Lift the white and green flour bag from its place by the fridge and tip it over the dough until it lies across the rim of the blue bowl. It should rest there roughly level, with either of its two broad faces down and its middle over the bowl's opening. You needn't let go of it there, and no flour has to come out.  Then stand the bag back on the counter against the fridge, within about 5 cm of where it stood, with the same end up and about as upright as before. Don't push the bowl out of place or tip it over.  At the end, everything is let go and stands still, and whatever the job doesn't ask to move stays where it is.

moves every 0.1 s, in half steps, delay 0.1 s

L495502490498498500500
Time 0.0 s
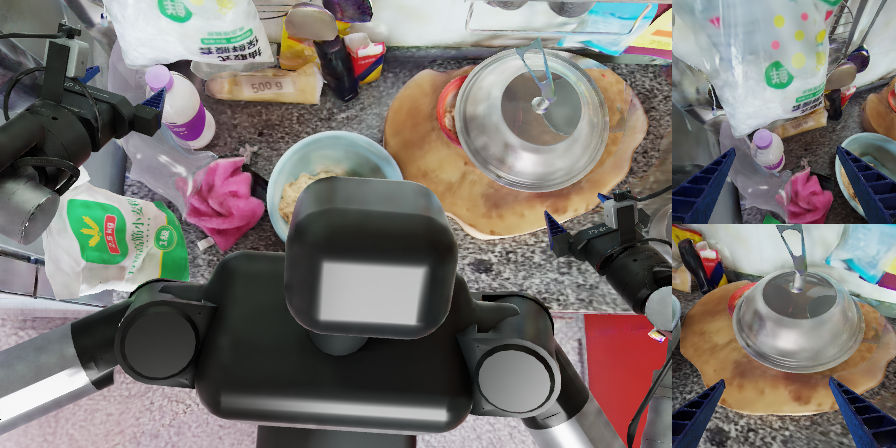C579 R606746311473556578595500532104e598691197 L424686341526557578595499469103e381660229

L491504477496496500500
L480508455494492502493
L471512436490488501493
L464514418488484501490
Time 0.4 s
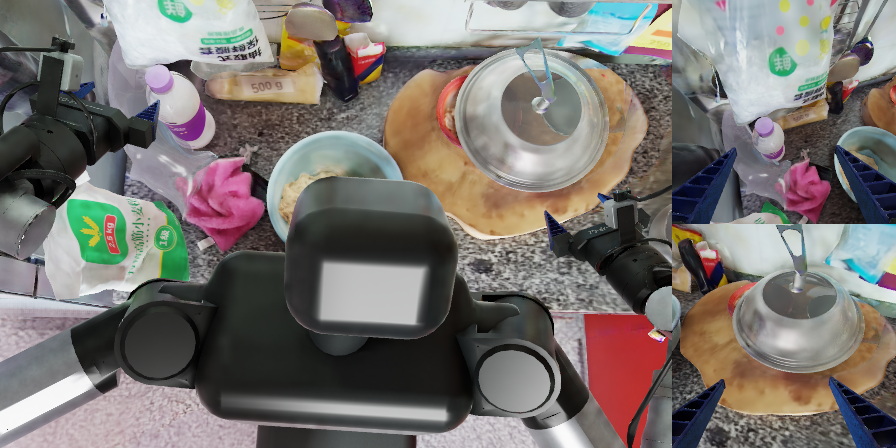C579 R606746311473556578595500532104e598691197 L421688335523560576596498473099e382663224

L461516408488482501493e527556439
L457516404486482501490e529560443
L461514406486482499493
L457516406486482501490
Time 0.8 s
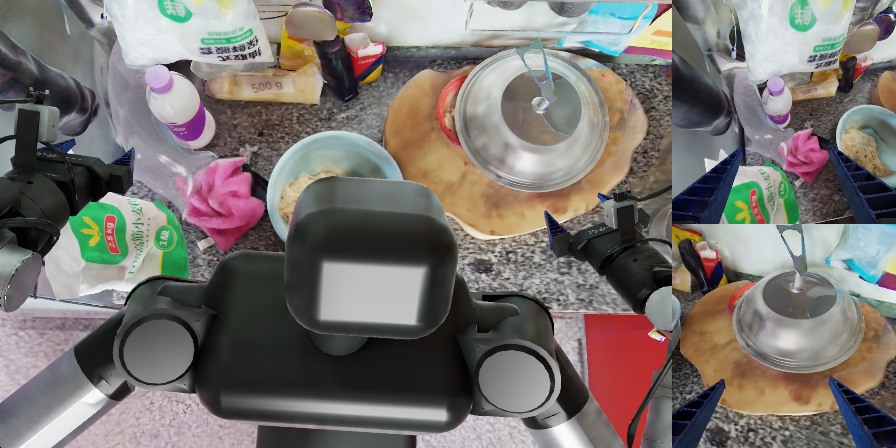C579 R606746311473556578595500532104e598691197 L413692315513569572599496486087e389672212

L457518404486482501493
L457516404488480501490
L457514404488480501493
L457516404486482499489
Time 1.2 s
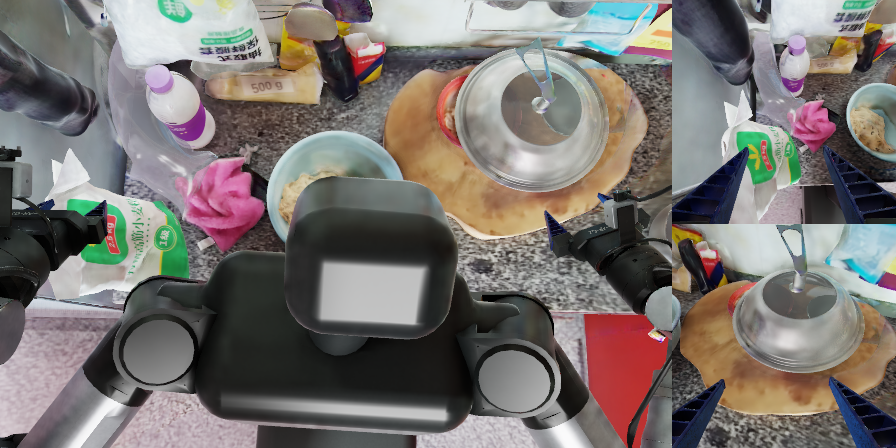C579 R606746311473556578595500532104e598691197 L404696295503576565600496500075e399679200

L455516403486480499493
L461514414486482499491e575490454
L468512424488484499495e576478456
L477510447492488500495
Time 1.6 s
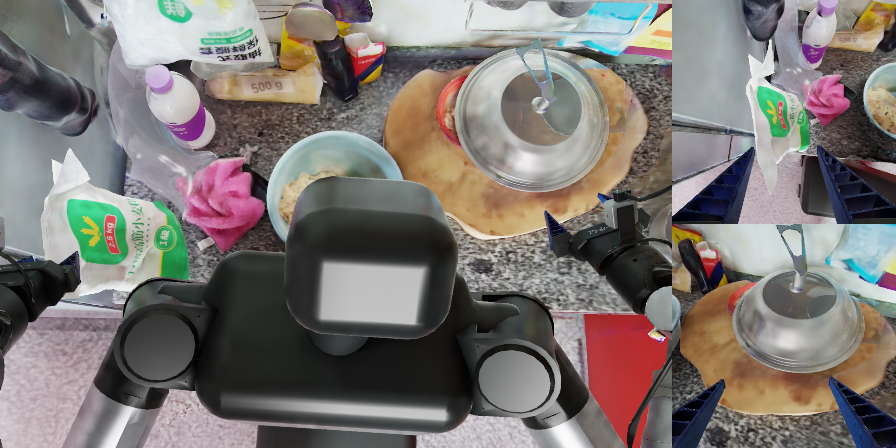C579 R606746311473556578595500532104e598691197 L396699276496582557599497512063e412681192

L486506465494492500500
L491504483e529482488
L496502494e525482489
hold
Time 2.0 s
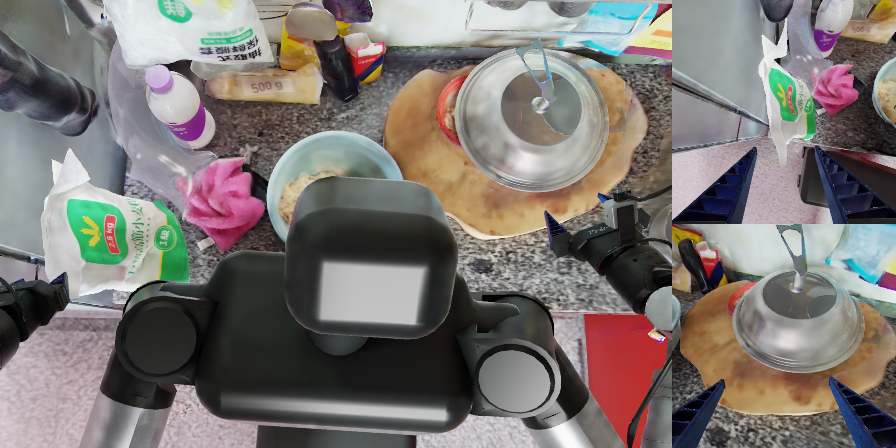C579 R606746311473556578595500532104e598691197 L393700270493584554599498517060e419679189

hold
hold
L500502500500496498500
L502504498498492498500
L504510496494484496500e537454488
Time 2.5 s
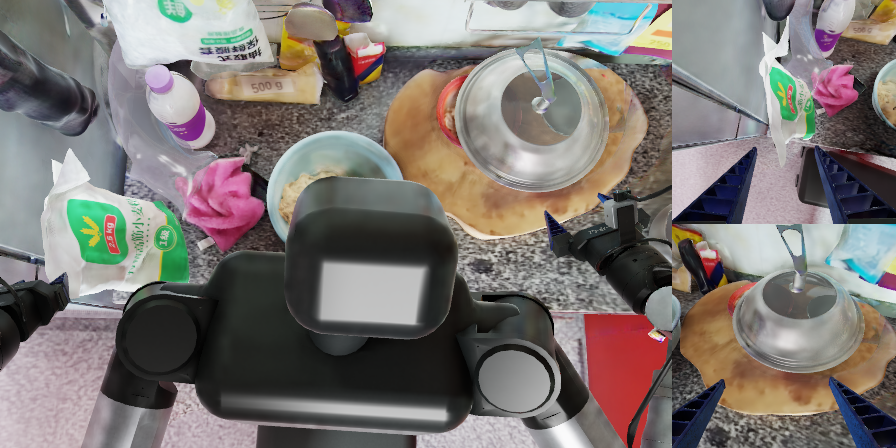C579 R606746311473556578595500532104e598691197 L393701270493584553598497519060e421676188

L506514496490478493500e549434487
L508522494486474491500
L508522496488474493500
L504528502492480496500
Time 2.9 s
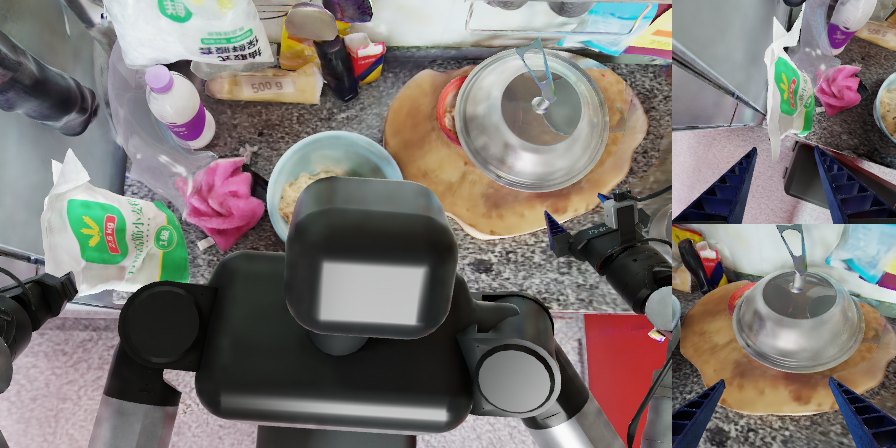C579 R606746311473556578595500532104e598691197 L395704270489588547594493535060e427667186

L500534508494486496500e518460503
L497540512494494498500e508462506
L493544512494498498500
L493546518494500496500
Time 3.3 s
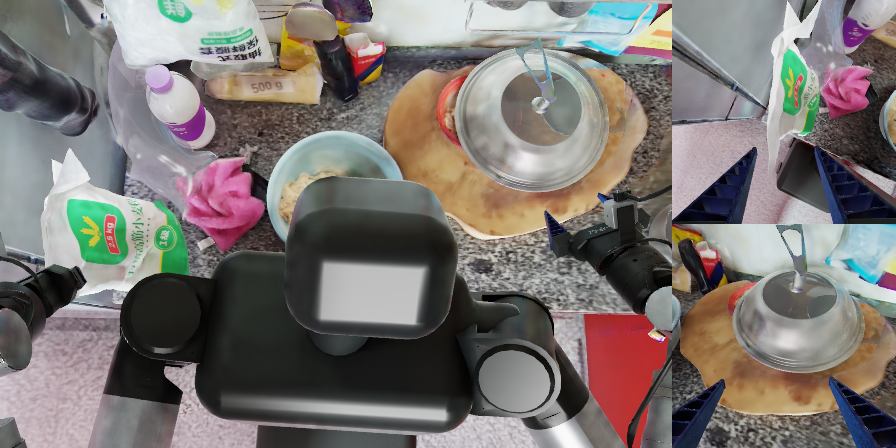C579 R606746311473556578595500532104e598691197 L394711272487590542590493543060e428661187

L491546518492502496500
L491548516488502495500
L491548516488500493500e450472527
L491546516490502493500
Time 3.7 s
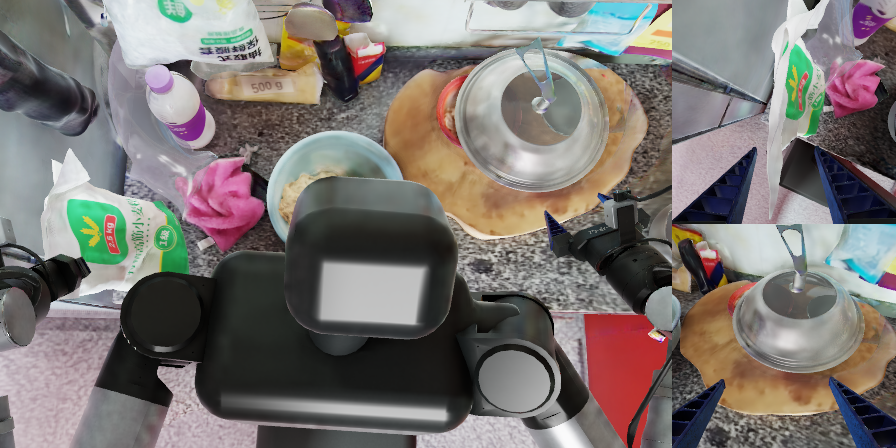C579 R606746311473556578595500532104e598691197 L392720275490593536590493543060e419658191

L489542513490500495500
L491530510492500496500
L494520506
L496508504498500500460
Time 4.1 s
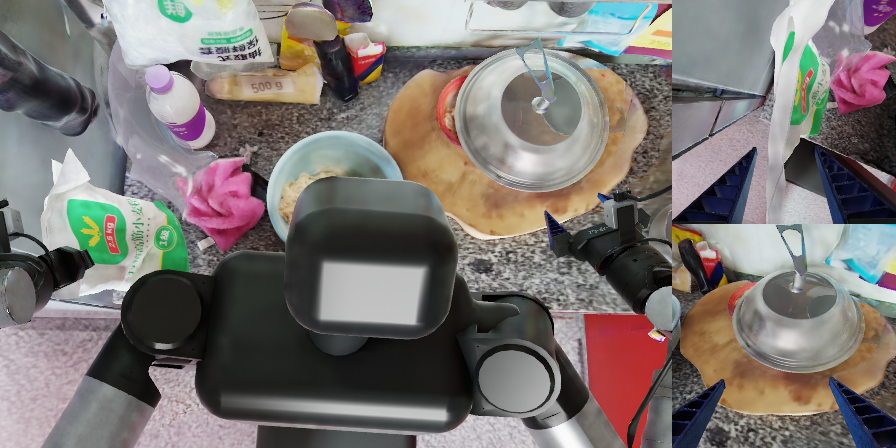C579 R606746311473556578595500532104e598691197 L390728278493595531590493542060e411654196

L500502502498500500460
L498500500500500500460
L498500500500500500472
L500500500500498500485
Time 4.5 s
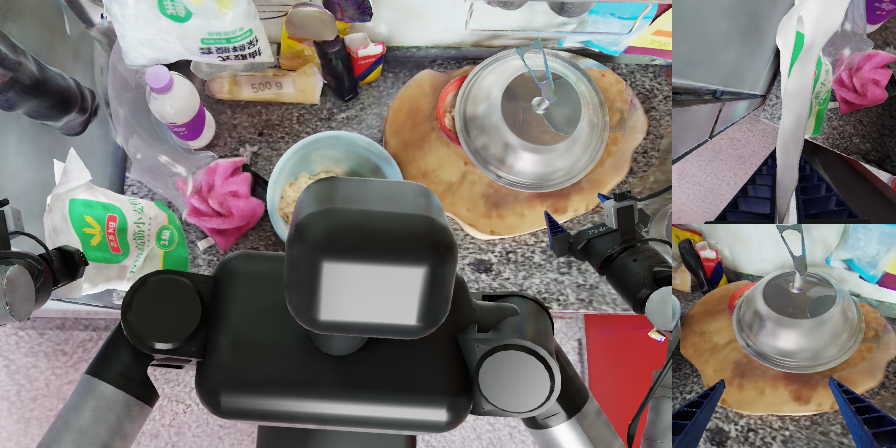C579 R606746311473556578595500532104e598691197 L390728278493595530590493542015e410654196

L500500500500498500486
L500500500500500500486
L498492500
L498486500
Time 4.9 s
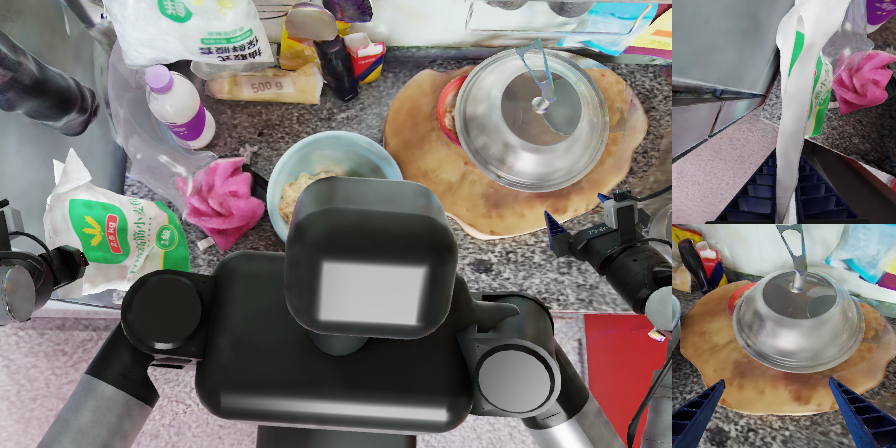C579 R606746311473556578595500532104e598691197 L390728278493595530590493543015e410654196

L500462500
L502444498
L500424502502504502490
L502410506502508500490
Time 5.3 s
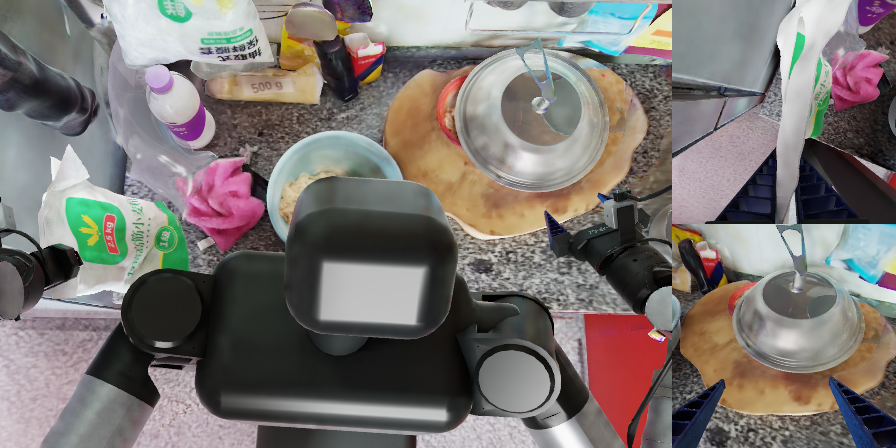C579 R606746311473556578595500532104e598691197 L391720277495595530591492541015e411652197

L503410514504512498490
L505414520504516498490
L503438518502512498490
L501458514502508498490
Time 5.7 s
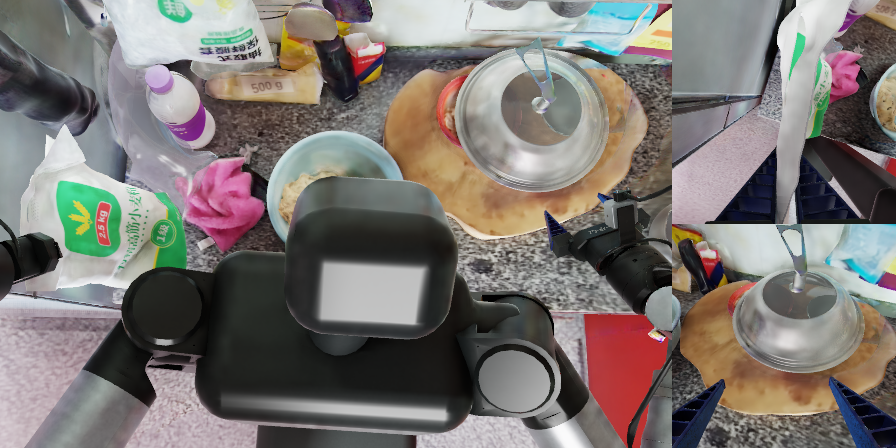C579 R606746311473556578595500532104e598691197 L393703279499595531594490532015e410648199

L500480508
L500492504
hold
hold
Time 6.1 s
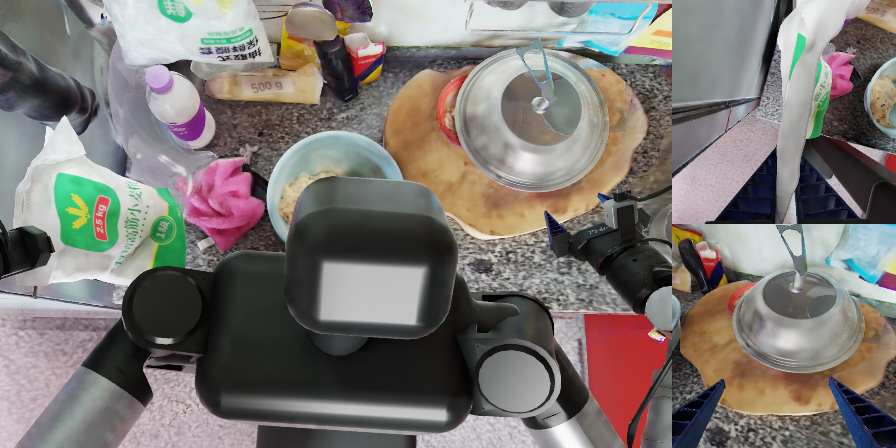C579 R606746311473556578595500532104e598691197 L393700280501595531595490529015e408647201

L506496502502498496490
L510494503502500494490
L522492501503502486490
L532490502505502482490
L548490505507504474490
